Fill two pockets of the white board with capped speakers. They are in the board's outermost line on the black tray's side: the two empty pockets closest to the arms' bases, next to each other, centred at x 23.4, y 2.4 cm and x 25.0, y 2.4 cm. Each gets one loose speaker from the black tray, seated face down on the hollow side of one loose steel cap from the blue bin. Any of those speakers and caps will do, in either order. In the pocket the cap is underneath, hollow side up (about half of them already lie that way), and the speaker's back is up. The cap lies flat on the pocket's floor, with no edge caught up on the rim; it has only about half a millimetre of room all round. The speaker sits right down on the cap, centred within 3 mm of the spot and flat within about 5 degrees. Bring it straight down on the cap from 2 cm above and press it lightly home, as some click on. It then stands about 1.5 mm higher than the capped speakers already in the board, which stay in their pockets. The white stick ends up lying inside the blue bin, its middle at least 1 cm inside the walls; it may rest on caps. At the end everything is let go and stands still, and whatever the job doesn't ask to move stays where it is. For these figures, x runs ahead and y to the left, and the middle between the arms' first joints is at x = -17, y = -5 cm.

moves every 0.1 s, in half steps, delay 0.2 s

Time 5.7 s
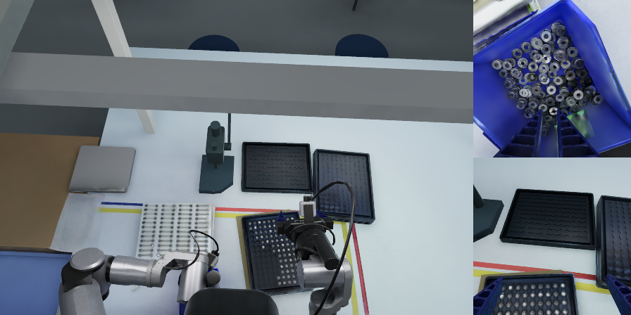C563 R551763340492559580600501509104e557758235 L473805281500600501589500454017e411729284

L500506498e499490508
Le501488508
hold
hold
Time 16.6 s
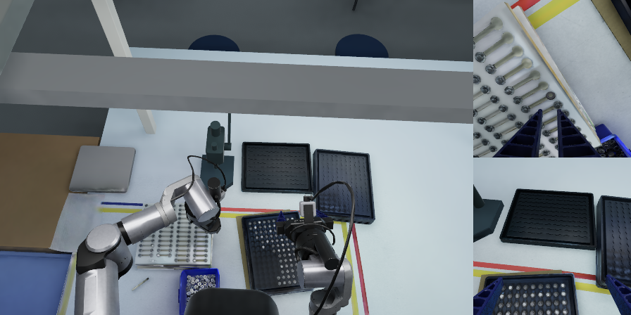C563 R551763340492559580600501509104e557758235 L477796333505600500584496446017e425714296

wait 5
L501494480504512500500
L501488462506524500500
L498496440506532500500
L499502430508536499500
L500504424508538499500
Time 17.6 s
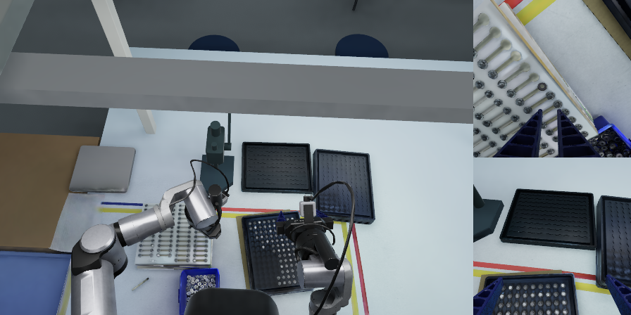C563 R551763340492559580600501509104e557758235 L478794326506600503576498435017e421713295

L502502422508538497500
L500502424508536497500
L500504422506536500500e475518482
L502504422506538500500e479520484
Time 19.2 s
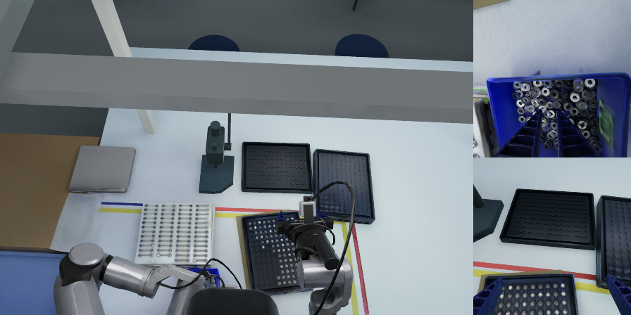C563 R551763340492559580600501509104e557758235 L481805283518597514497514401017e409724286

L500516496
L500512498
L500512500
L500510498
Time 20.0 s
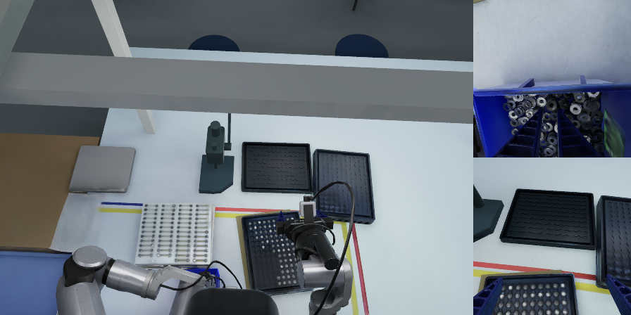C563 R551763340492559580600501509104e557758235 L482811284518597514496515401017e410727284

L500510498
L500508498
L500506498
L500504498
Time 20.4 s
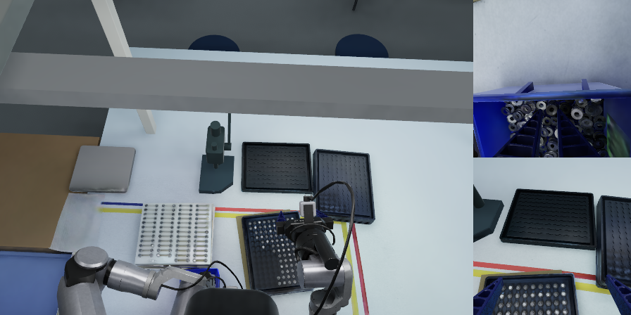C563 R551763340492559580600501509104e557758235 L482812284518597513496515401017e410728284

hold
hold
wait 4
L500500500500500500482
L500500500500500500482
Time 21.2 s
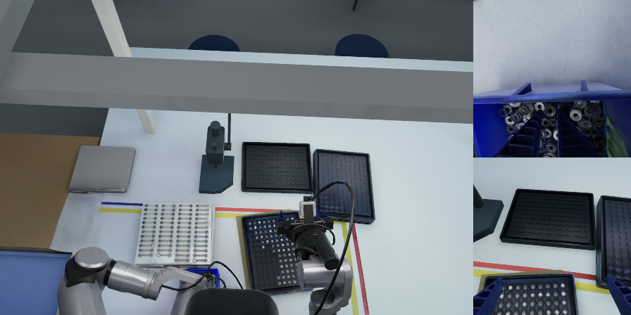C563 R551763340492559580600501509104e557758235 L482813284518597513495514401017e410728284

L500500500500500500491
L500500500500500500491
L500500500500500500491
L500496500
L500494500
L500482500
L500470502
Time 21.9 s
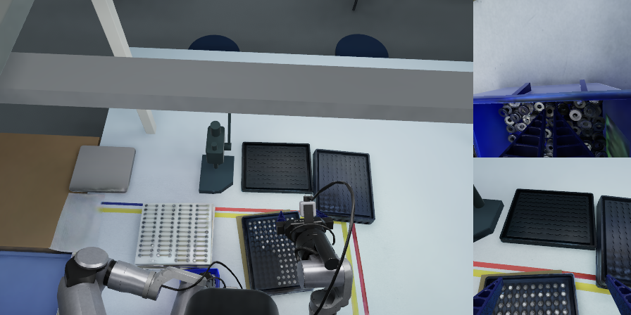C563 R551763340492559580600501509104e557758235 L482813283518597513495514401010e410727284

L502460504
L502456502
L504472502
L504490504
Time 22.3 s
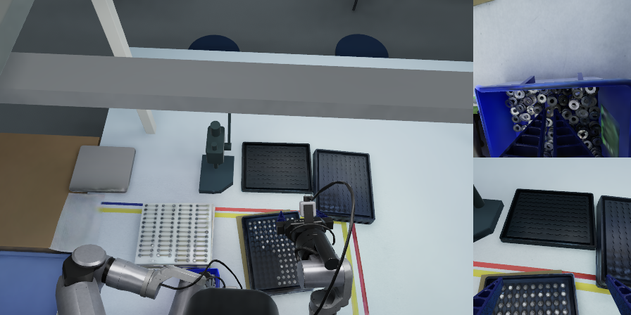C563 R551763340492559580600501509104e557758235 L481806283518598513495514401010e410725285

hold
hold
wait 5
R495514480492492497460 L493480509498488498491
R491528461485484493460 L485460517496476496491
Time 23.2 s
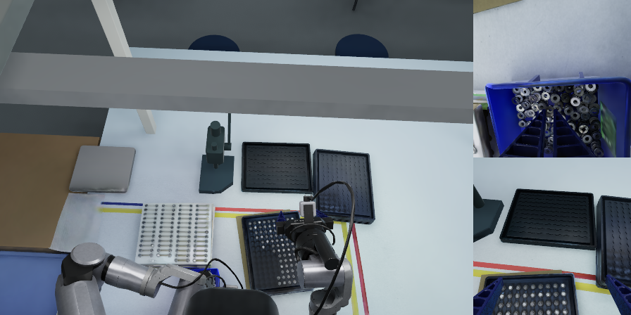C563 R551763340492559580600501509104e558758235 L482805284518597513495514401010e409723286

R492534446481480489460e565488481 L484454533498470494491
R490538441479478489460e579482482 L487456541498468494491
R493526460485486491460 L492472531500478496491
R491526461485486493468 L497486538500478496491
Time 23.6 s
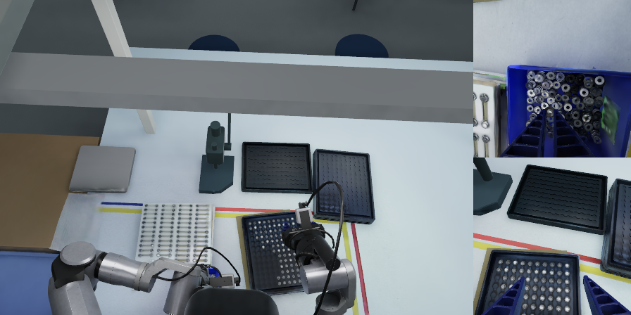C563 R549769331486568572598498521052e564757233 L479798288518597513513511402010e406721286

R486534449481478491483e549482490 L496494552498470494491
R493526462487484493494e550482492 L495496544498478496491
R495526460485486491500 L497500542498478496491
R488534447481480489500 L500502554498470494491e502512494
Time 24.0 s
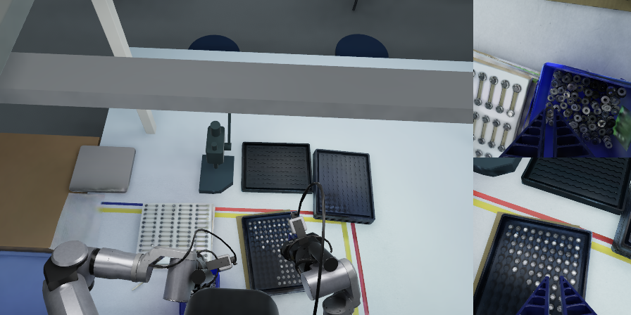C563 R547775322482577561594495533012e573754231 L478794297519597516531509405010e404718286

R491524463487484493500 L499502542498478496491e502512494
R491526461485484493500e544478501 L499504538496478496491
R488536447479480489500e555470506 L500504552496470494491
R493528462485486491500 L499502542498478496491
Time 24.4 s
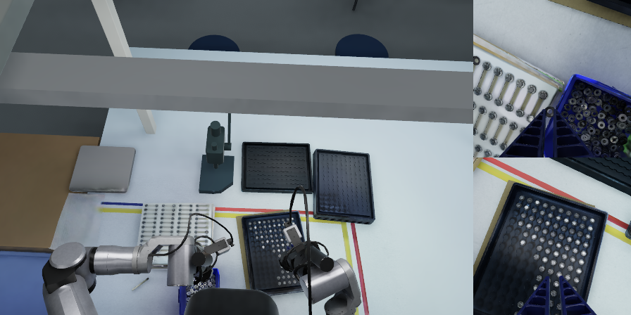C563 R545781314480584551589495544012e578752230 L478794306519597517546507412010e404719286

R491528461485484493500 L499502540498478496491
R490534447481480491500e535476509 L500502552496470494491
R493526460485486493500e541470513 L499500542498478496491
R495528464485484491500 L499500544498478496491
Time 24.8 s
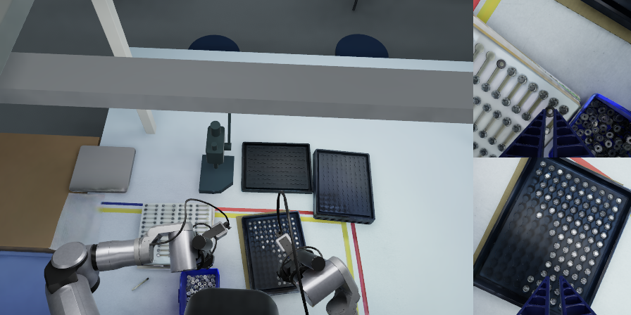C563 R543788303480591535582496558012e585747232 L478795316519596518565502424010e406720286

R490540451481478489500 L502502554498470494491
R493532462485484493500e525478518 L499500544500476496491
R496536472490490495500e529474514 L501502538498480496491
R498544476492490495500 L501502544498478496491
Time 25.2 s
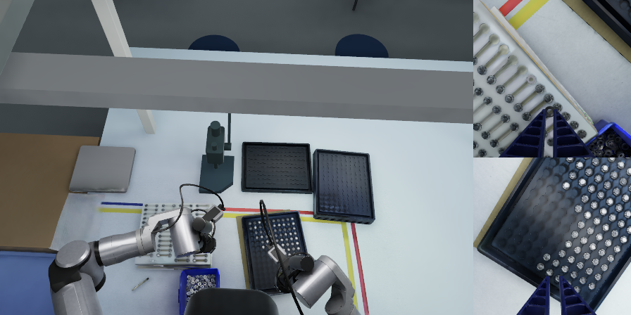C563 R541794295481595524575498566012e590744234 L478795324518596520576499434010e408720287

R494546472490492497500 L499502544498478496491e520512503
R499526484494496496500 L500502524498488498491e512512499
R498522494e515486507 L497512516
R500526500e516484505 L497520518
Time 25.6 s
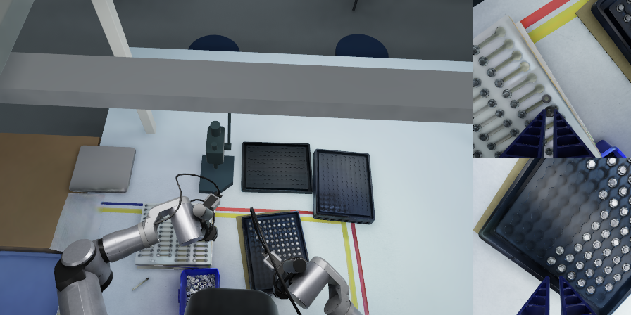C563 R541802290483597517571500571012e593741235 L478795332518596521584496446010e412722288

R504526498 L497520518
R502520498 L497518514
R500518498 L499514510
R500516498 L499510510
